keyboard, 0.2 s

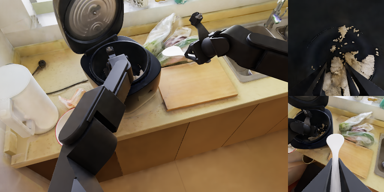R 151 494 503, -45 76 47, 77 6 64, 16. L -106 684 550, -11 92 38, 92 -5 39, 48. Camera 773, 0 83 56, 100 0 0

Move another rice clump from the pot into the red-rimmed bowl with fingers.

R> x16 L> d1 f4
